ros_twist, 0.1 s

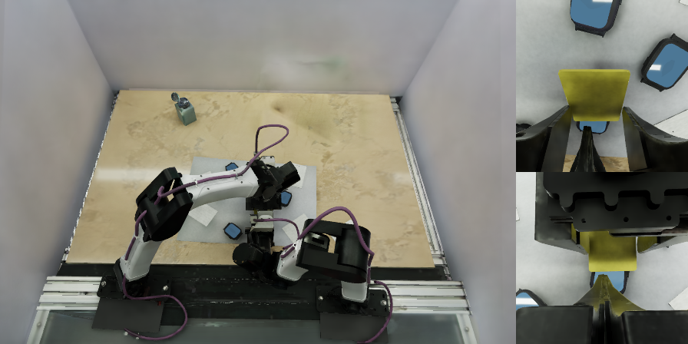R 213 -32 35, 97 8 -21, 8 -100 -1, 0. L 259 -40 44, 37 3 -93, 8 -100 0, 53. Camera -156 -34 966, 50 1 -86, 6 -100 2

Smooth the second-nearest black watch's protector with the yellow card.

right_twist: {linear: {x: 0.000, y: 0.004, z: 0.002}, angular: {x: 0.00, y: 0.00, z: 0.00}}
right_gripper: {position: 0.000}
left_twist: {linear: {x: 0.026, y: -0.010, z: 0.010}, angular: {x: 0.00, y: -0.16, z: -0.01}}
left_gripper: {position: 0.013}
